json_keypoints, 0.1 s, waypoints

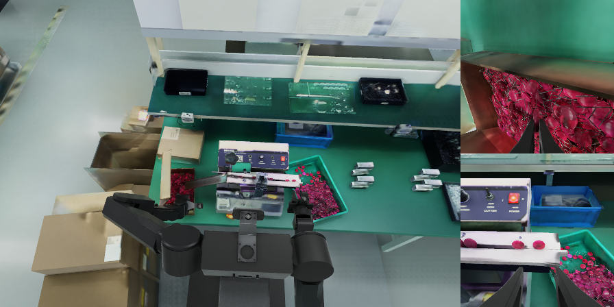R 334 -236 313, 96 3 -29, 2 -100 -1, 28. L 366 306 69, 64 1 -77, -77 0 -64, 4. Camera -180 45 1502, 51 2 -86, 6 -100 1
{"right": {"points": [219.3, -239.4, 347.7, 333.6, -212.1, 313.3, 334.8, -260.6, 312.9]}, "left": {"points": [289.2, 305.1, 161.9, 356.3, 305.9, 61.7, 374.8, 306.0, 76.9]}}

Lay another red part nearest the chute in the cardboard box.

{"right": {"points": [218.9, -240.0, 347.5, 333.1, -212.1, 312.9, 334.3, -261.4, 312.4]}, "left": {"points": [293.9, 309.2, 152.8, 355.0, 310.7, 47.8, 384.6, 311.1, 72.0]}}
